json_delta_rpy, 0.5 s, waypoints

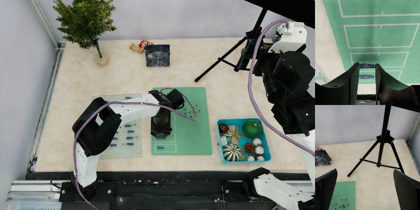R 315 -265 424, 99 -7 -11, -8 -100 -4, 86. L 224 25 25, 11 -1 -99, -2 -100 1, 27. Camera -155 16 959, 49 2 -87, 0 -100 -2

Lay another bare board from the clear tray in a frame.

{"right": {"position": {"x": 0.0, "y": -0.1, "z": 0.3}, "rotation": {"roll": 0.1, "pitch": -0.1, "yaw": -0.1}}, "left": {"position": {"x": 1.9, "y": 2.2, "z": -2.3}, "rotation": {"roll": 0.8, "pitch": -1.1, "yaw": 0.5}, "grip": 0.24}}
